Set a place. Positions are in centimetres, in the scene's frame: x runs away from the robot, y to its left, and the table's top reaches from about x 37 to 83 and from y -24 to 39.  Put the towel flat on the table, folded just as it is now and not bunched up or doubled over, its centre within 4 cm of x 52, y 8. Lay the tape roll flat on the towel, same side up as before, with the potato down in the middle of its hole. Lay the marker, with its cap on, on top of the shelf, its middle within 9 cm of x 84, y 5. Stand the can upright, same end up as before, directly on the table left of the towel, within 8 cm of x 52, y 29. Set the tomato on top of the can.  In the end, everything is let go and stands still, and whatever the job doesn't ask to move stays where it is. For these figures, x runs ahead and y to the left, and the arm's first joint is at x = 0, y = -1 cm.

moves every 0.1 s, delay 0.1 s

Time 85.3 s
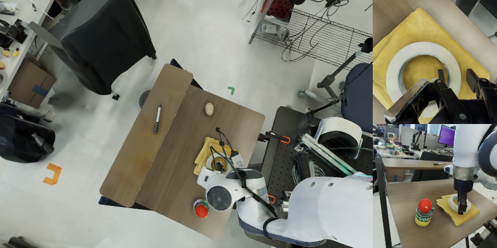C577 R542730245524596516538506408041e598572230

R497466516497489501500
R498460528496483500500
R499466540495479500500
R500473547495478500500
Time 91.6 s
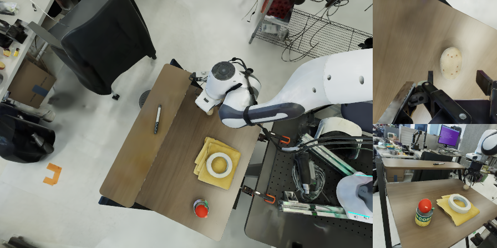C577 R528727321501600499600499501070e611588279

R496520507
R494518508502498501500
R493517509503498501500
R493517509503498502500
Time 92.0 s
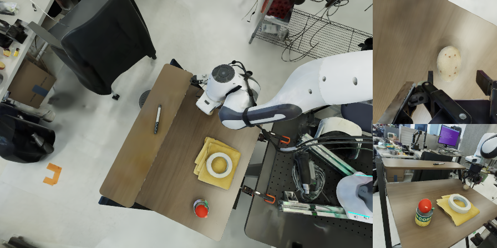C577 R529731320502600497600498501070e610590280

R493517509503498502500
R493515509503498502500
R493512510503498501500
R492510510503498501500
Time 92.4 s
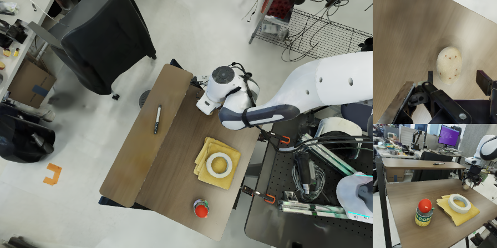C577 R530733320502600497600498502070e610592280

R492508510503499501500
R493508510503499501500
R493508509503499501500
R494508508503499501500
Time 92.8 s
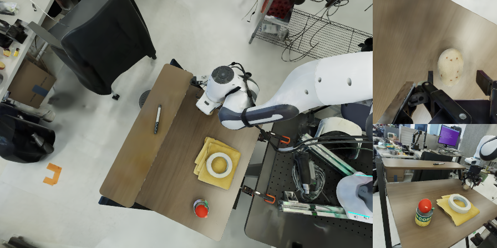C577 R529733321501600498600499502070e609592280

R495506505
R496504502
R498501501
hold
